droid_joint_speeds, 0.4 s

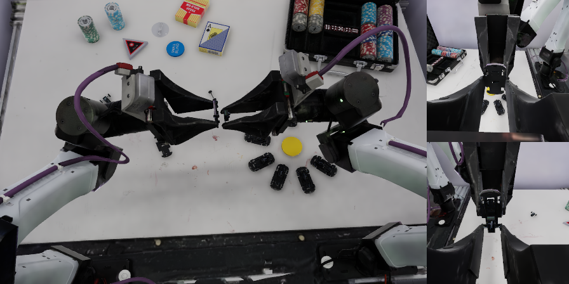R joints 25 84 36 65 -65 15, 244 -19 252, -2 99 13, 100 2 0, 28. L joints -26 82 36 70 61 -20, 244 18 271, 2 -98 18, -100 -2 0, 29. Camera -24 28 803, 37 -2 -93, -7 -100 0

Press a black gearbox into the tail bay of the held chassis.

[0.10, 0.05, 0.05, -0.06, 0.10, -0.06, 1.00, 0.00, 0.00, 0.00, 0.00, 0.00, 0.00, 1.00]
